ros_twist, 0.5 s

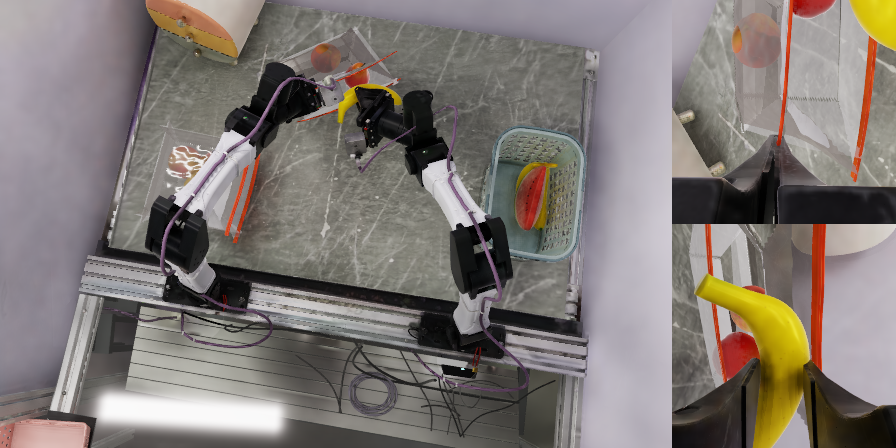R 471 22 182, 34 88 -33, 35 21 91, 31. L 464 147 186, 69 -39 -61, -72 -51 -48, 2. Camera -52 -11 1371, 19 3 -98, 17 -99 0

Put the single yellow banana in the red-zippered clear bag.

right_twist: {linear: {x: -0.004, y: -0.005, z: 0.000}, angular: {x: 0.00, y: 0.02, z: -0.01}}
right_gripper: {position: 0.020}
left_twist: {linear: {x: 0.000, y: -0.001, z: 0.000}, angular: {x: 0.00, y: 0.00, z: 0.00}}
left_gripper: {position: 0.000}
